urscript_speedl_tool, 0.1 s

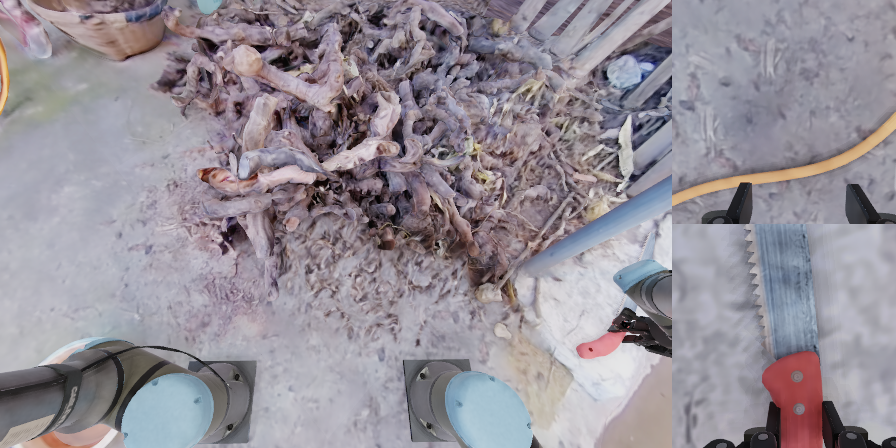R 765 774 68, 5 100 5, 66 0 -75, 29. L -574 490 -543, 0 100 0, -25 0 97, 64. Camera 803, 1 89 45, 100 -1 0

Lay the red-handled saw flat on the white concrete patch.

speedl(in_tool([-0.002, -0.001, 0.003, 0.00, 0.00, 0.00]), a=5) # right
rq_move(254) # right
speedl(in_tool([0.000, 0.000, 0.000, 0.00, 0.00, 0.00]), a=5) # left
rq_move(69) # left
